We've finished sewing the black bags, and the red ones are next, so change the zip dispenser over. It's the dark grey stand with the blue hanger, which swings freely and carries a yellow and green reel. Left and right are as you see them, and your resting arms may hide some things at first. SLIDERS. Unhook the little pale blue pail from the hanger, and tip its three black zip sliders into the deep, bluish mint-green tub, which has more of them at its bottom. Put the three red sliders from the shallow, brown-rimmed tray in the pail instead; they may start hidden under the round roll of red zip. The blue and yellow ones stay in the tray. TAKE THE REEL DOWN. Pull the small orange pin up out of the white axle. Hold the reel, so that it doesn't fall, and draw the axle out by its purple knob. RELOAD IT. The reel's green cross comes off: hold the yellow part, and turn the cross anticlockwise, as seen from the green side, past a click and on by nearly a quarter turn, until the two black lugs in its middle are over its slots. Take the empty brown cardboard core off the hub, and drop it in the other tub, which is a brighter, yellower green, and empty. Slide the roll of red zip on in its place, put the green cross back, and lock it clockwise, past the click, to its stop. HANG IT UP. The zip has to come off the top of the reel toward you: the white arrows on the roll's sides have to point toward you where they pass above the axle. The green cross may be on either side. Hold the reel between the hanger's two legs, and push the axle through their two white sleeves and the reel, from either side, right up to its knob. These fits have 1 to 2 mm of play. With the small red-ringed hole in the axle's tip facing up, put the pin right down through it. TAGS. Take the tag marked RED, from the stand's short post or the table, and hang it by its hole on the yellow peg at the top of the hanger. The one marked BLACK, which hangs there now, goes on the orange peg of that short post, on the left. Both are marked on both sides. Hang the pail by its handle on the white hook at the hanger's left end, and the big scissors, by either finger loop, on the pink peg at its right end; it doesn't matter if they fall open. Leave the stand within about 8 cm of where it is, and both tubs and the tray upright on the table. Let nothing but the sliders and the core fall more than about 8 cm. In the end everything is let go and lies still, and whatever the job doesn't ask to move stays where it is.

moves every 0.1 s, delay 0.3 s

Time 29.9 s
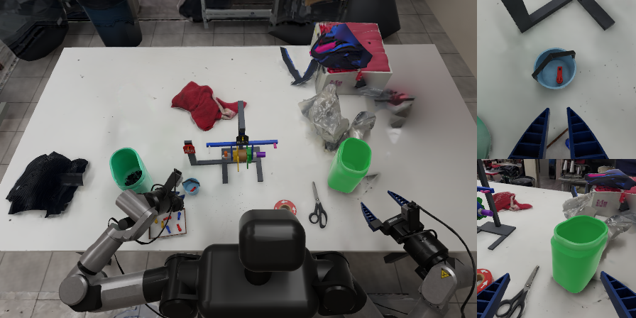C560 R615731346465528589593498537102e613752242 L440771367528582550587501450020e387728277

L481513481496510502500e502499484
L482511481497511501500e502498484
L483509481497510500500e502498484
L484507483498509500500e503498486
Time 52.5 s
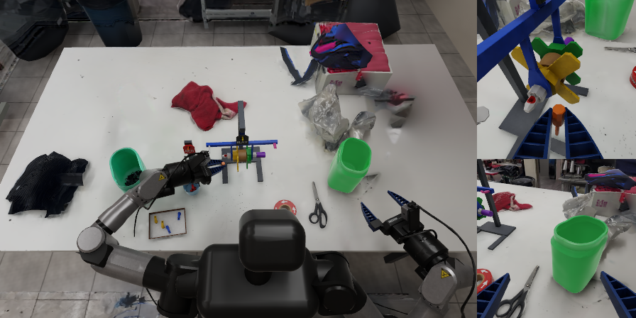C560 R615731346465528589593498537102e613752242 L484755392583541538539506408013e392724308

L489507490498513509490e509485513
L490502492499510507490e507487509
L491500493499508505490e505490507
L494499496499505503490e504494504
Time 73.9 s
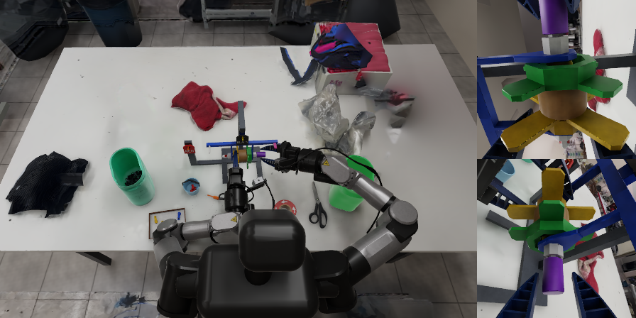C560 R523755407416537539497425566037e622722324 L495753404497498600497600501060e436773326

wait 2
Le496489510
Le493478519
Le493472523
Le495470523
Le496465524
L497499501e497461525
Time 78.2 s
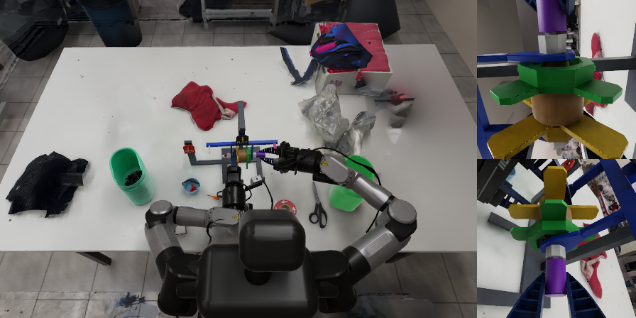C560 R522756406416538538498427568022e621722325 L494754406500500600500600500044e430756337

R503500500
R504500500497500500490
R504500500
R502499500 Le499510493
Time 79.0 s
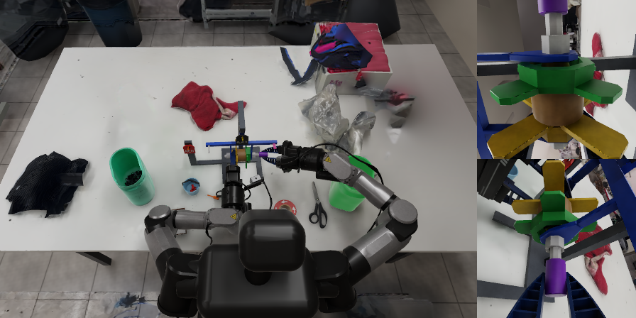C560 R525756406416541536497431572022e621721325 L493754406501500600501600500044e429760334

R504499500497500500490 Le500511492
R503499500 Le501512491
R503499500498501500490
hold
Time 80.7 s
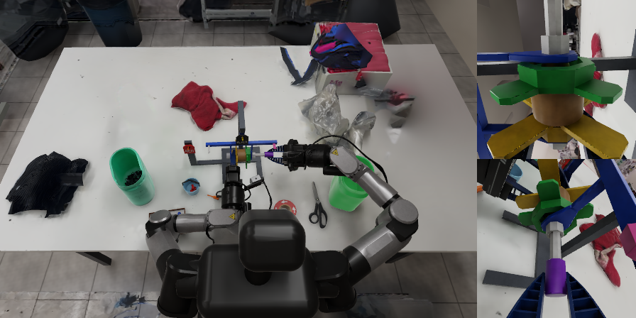C560 R531757406416545530497441581022e621720325 L493754406501500600501600500044e430765331

R515501502492500500490
R514501502492500500490
R514501502492500500490
R514501502492501500490
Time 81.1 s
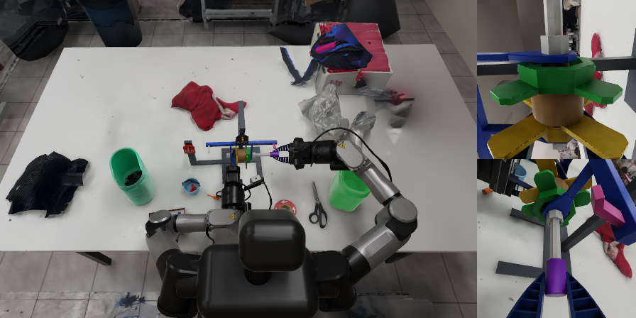C560 R537757406416549525497451587022e620719326 L493754406501500600501600500044e430765331

R514501501492501500490
R514501501492500500490
R513501502493500500490
R508501501496500500490
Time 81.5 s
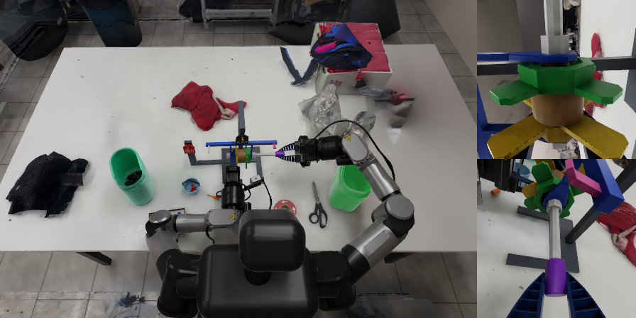C560 R542757406416551519497461592022e618718329 L493754406501500600501600500044e430765331

R507501501497500500490
R509501501
R510501501497501500490
R509502501497501500490
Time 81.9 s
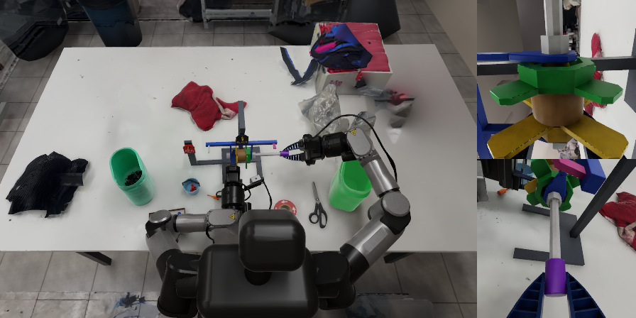C560 R546757406417553514496468595022e616718331 L493754406501500600501600500044e430765331

R507502500
R506502499
R506502499
R506502499
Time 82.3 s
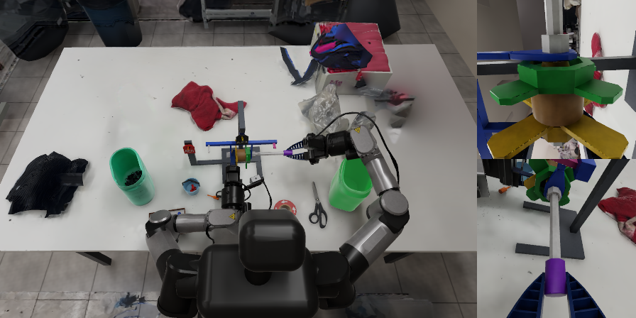C560 R550757407417554514497471596022e615718332 L493754406501500600501600500044e430765331

R505502499
R505502499
R505502500e498495502
R504502500e498495502
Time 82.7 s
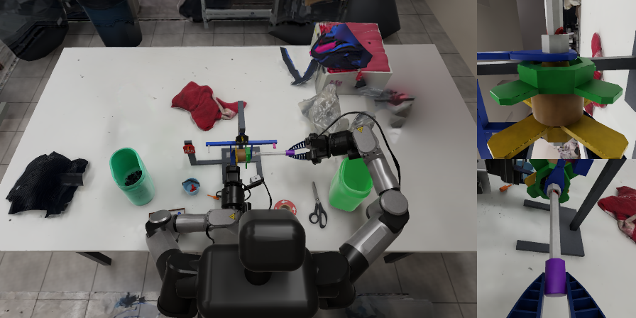C560 R552757407417554514497471596022e615718332 L493754406501500600501600500044e430765331

R506502500
R505502499
R505502499
R505502499
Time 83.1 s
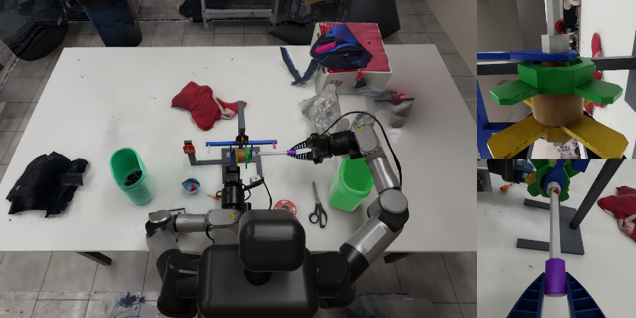C560 R554757407417554513497471596022e615717332 L493754406501500600501600500044e430765331

R505502499
R504502499
R504502499
R503502499
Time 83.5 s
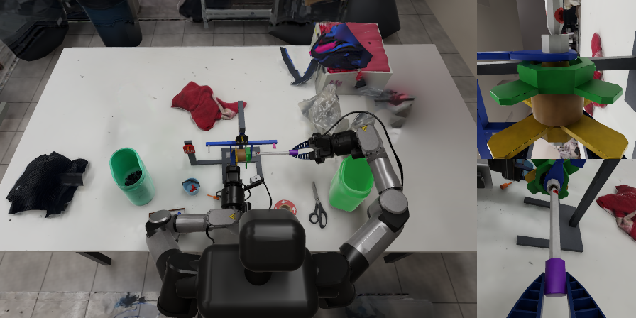C560 R556757407417554514497471596022e615717332 L493754406501500600501600500044e430765331

R501502499
R499502499
R499502499
R499502499
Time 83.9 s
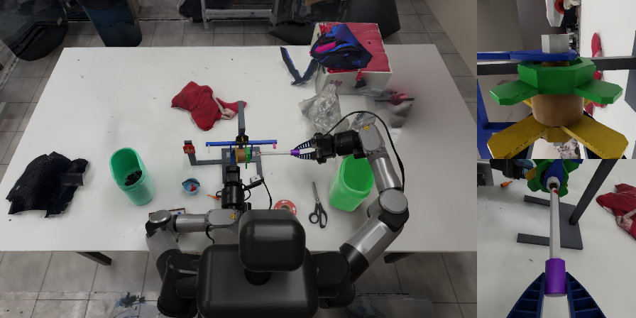C560 R557757408417554514497471596022e614717332 L493754406501500600501600500044e430765331

R500502499
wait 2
R501499497 L501500494500503500490
R501496495 L502500488500506500490
R501495495 L502500486500507500490
R501494494 L501500486501507500490
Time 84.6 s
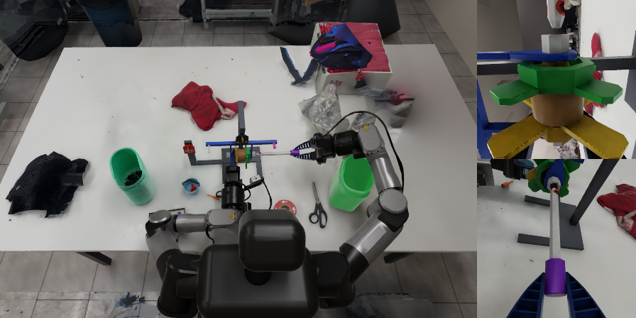C560 R557757407417554513497471596022e615717332 L493754406501500600501600500044e429765331

R501493494 L501500485502508500490
R502492494 L500501484502508500490
R501493493 L500501484502508500490
R501495495 L500501490501505500490
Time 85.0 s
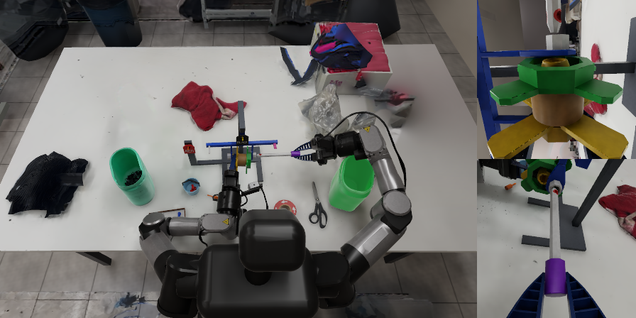C560 R557756405417554513497472596022e616716330 L494754401511499599502600501044e423763328

R501494495 L500500491501506500490
R501493494 L501499488502508500490
R501492494 L499501488502507500490e481494485
R501494494e503490495 L500501489502507500490
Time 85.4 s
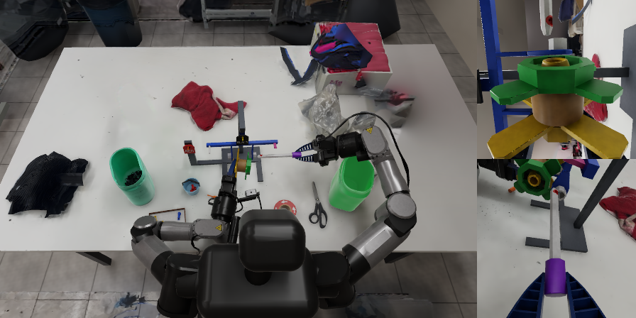C560 R558753402417554513496472596022e619714328 L495754396521496598503600503044e416761324

R501495496e502491496 L499500492502505500490
R502497496 L499499492502504500490
R500495496 L500498492501505499490
R501495496 L500498492501505499490
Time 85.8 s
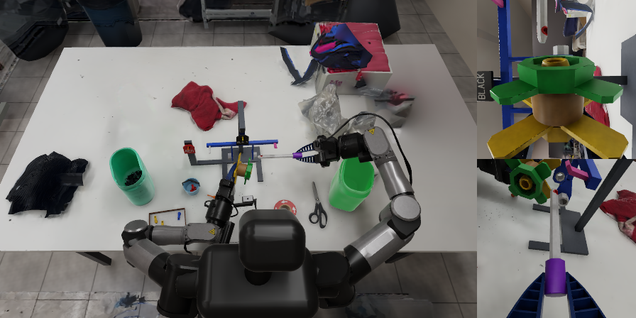C560 R558751400416553513497472596022e620712326 L495754391531493595503600506044e409758319

R501495497 L499498493502504500490
R500495497 L500499494502503500490
R500495497 L500499495501503500490
R500495498 L500499495501503500490
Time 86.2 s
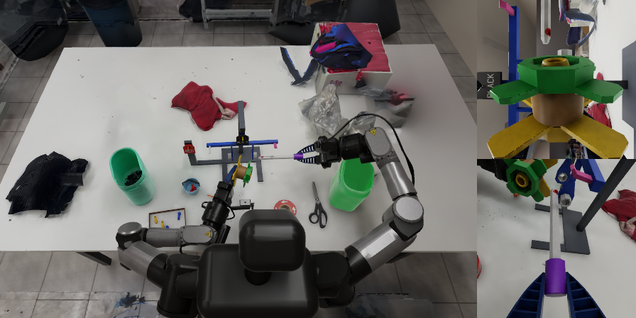C560 R558750398417554513497472596022e621710324 L495753388538491592505600508044e405755316

R500495499 L499498495501503500490
R500495498 L500499495501503500490
R500496499 L500499497
R500496499 L500499497501501500490
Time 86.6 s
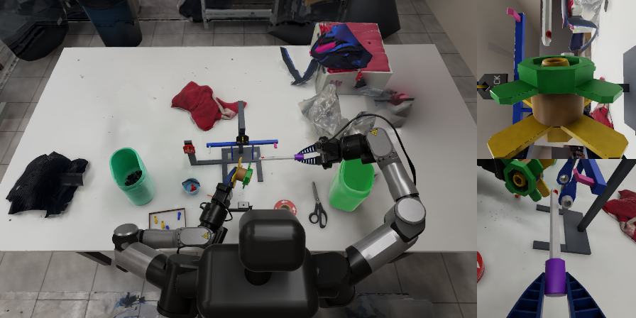C560 R559749397417554513497472596022e622710323 L495753386542489590506599509044e403753314

R499496499 L500498496501502499490
R500495499 L500498496
R500495498 L500498496501502500490
R500496498 L500498496501503500490
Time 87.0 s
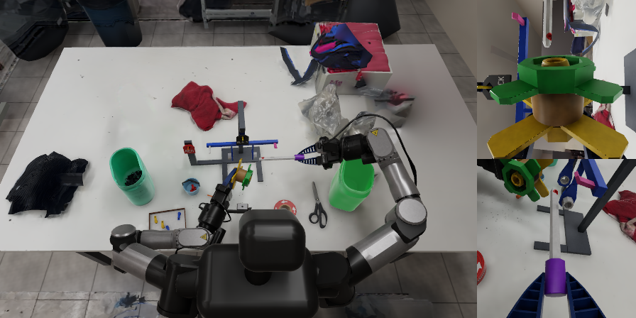C560 R559748397417554513497472596022e622709322 L496752385544488589506599511044e401752313

R499496498e499493499 L499498496
R500496499e499493499 L500498496501502500490
R501498498 L500497496
R500498499 L499499498
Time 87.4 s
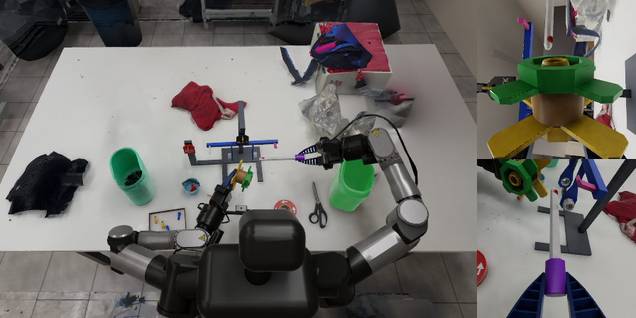C560 R559747396417554513497472596022e623709321 L496751384547487587507599511044e400750312

hold
hold
hold
hold
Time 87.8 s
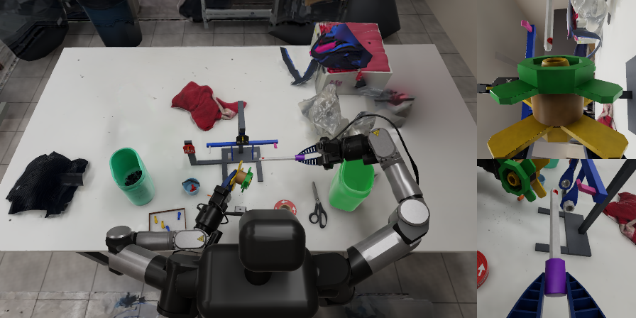C560 R559746395417554513497472596022e623707320 L496751383548486586507599512044e399749311

hold
R501500500e500500499
R502499499501501500490e503498495
R503499498503503500490e506495488
R505499496505504499490e510492480
R506500493506506499490e511490474
R506500491506507499490e512489468
R507503487506508499490e511488464
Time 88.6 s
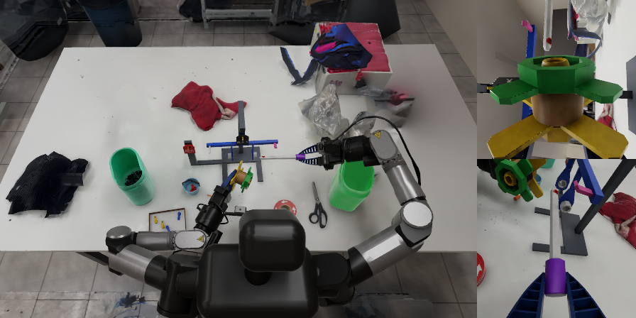C560 R560746395417553517500468595022e624705317 L496751382548486586507599512044e399749311

R506503484506509499490e509487460
R506505480505510499490e507487457
R504504478505511500490e504487455
R504504477505511500490e501487455
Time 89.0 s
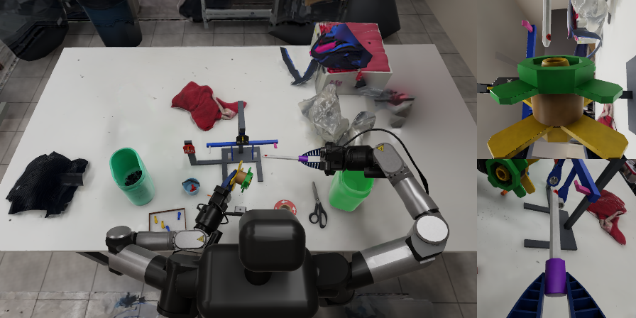C560 R562745392420551532510459591022e629701304 L496751382548486586507599512044e399749311

R503506475504512500490e498487456
R503507475503512500490e495488457
R501507475502512500490e493490460
R501507477502511500490e491491464
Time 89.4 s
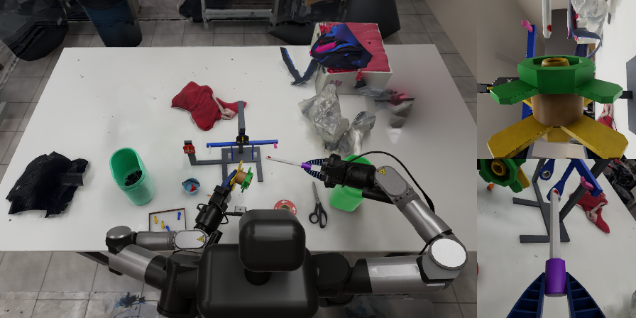C560 R564746385427548549525452584022e631696287 L496751382548486586507599512044e399749311

R500506479501509500490e491492469
R500506482500508500490e491494475
R499504487500507500490e493496482
R499503492500504500490e495497489
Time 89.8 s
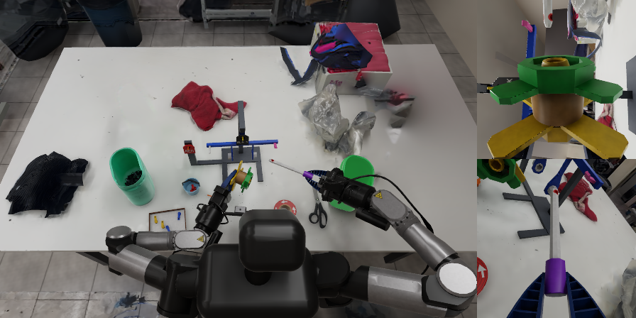C560 R565748376436545562538448577022e628692271 L496751382548486586507599512044e399749311

R500502496e498499496
R501502498
hold
hold
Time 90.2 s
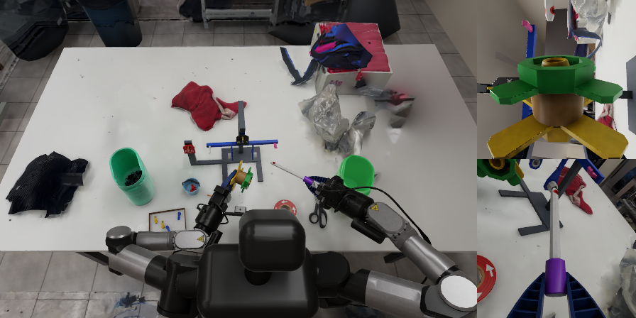C560 R565749372441545567544448573022e626690265 L496751382548486586507599512044e399749311

hold
R499500503500500501490e501501504
R498500512500502503490e505502512
R497502524499505506490e508503524
R494505533497508508490e511506536
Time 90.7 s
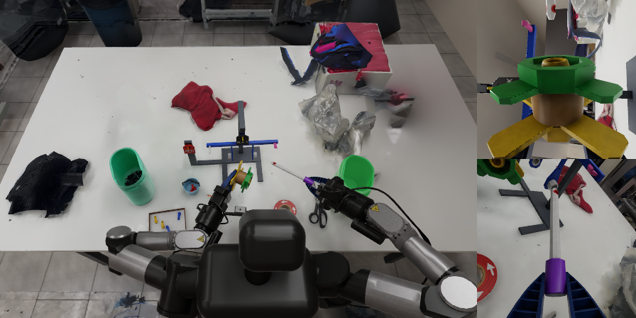C560 R565749372441545567545448573022e626690265 L496751382548486586507599512044e399749311

R491510539496510510490e511510545
R489515543495511511490e510516551
R487523543492513513490e507520556
R485531541490514512490e504526557
